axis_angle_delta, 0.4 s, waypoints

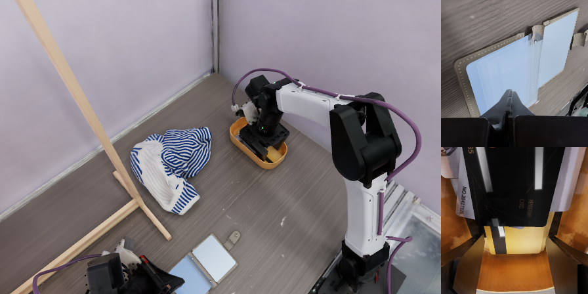R 363 -425 22, 9 -2 -100, -6 -100 1, 60. L 286 7 31, 7 -67 -74, -7 -74 66, 0. Camera 148 6 759, 38 -39 -84, -71 -70 0

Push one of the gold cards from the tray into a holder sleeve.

right position: -0.1 0.1 -0.5; rotation: 0.34 0.94 0.00 0.8; gripper: 5.8
left position: -0.2 0.5 -0.6; rotation: 0.95 0.24 0.22 2.3; gripper: 0.0
